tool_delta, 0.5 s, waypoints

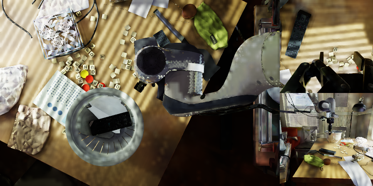R 31 1150 114, 1 100 1, -55 1 -83, 65. Camera 1313, 0 100 4, 100 0 0

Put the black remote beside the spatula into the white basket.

R509431529499500525501
